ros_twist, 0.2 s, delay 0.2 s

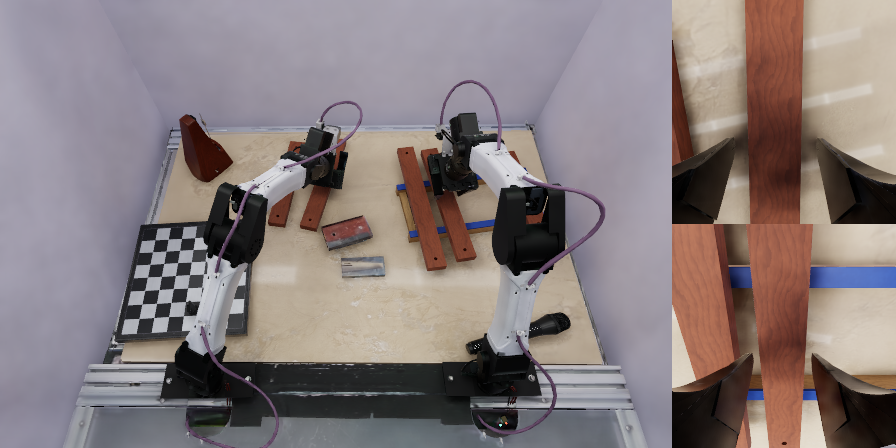R 455 -268 73, 37 5 -93, 15 -99 1, 57. L 545 60 23, 63 -16 -76, -26 -97 -1, 77. Camera -159 -1 963, 51 2 -86, 0 -100 -3

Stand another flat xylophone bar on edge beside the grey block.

right_twist: {linear: {x: -0.041, y: -0.007, z: 0.106}, angular: {x: 0.17, y: -0.18, z: 0.41}}
right_gripper: {position: 0.057}
left_twist: {linear: {x: -0.002, y: -0.005, z: 0.002}, angular: {x: -0.02, y: 0.01, z: -0.01}}
left_gripper: {position: 0.030}
